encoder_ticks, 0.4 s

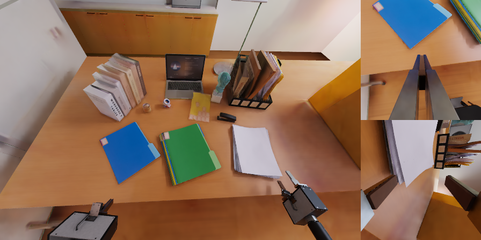R joints 138 -75 -102 -104 1 86 -70, 745 -411 83, 90 -17 -40, 40 -7 91, 74. L joints -141 -97 107 -110 -4 126 -13, 705 376 148, 56 -9 -82, -16 -99 0, 0. Torso joints 406. Base. Camera 681 133 745, 55 -8 -83, -8 -100 4
3618,1193,883,863,2056,3027,1256,74,448,945,3268,795,1999,3479,1895,0,406,0,0,2048

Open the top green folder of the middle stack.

3613,1195,883,866,2056,3019,1258,74,448,945,3268,795,1999,3479,1895,0,406,0,0,2048
